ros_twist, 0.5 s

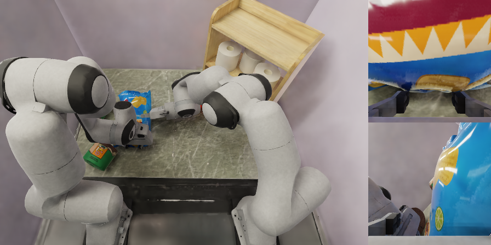R 455 196 89, -16 99 -4, 63 7 -77, 78. L 311 247 15, -22 1 -98, -2 -100 0, 59. Camera -102 18 952, 51 -3 -86, -1 -100 3

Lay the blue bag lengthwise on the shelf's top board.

right_twist: {linear: {x: 0.001, y: 0.001, z: -0.001}, angular: {x: 0.00, y: 0.00, z: 0.00}}
right_gripper: {position: 0.078}
left_twist: {linear: {x: 0.000, y: -0.001, z: 0.000}, angular: {x: 0.00, y: 0.00, z: 0.00}}
left_gripper: {position: 0.060}
